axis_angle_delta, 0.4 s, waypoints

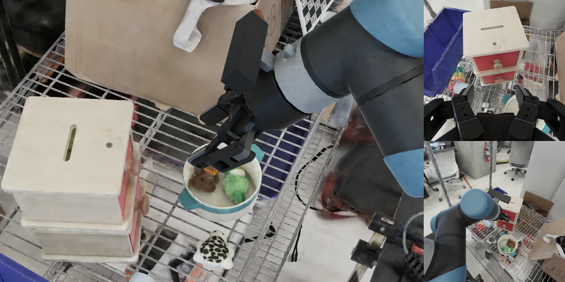R 514 -16 266, 60 23 -77, 29 -95 -5, 60. Camera 300 368 877, 27 -51 -82, -88 -47 0

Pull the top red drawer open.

position: 9.2 2.5 -10.1; rotation: -0.08 -0.61 0.78 10.5; gripper: 6.0
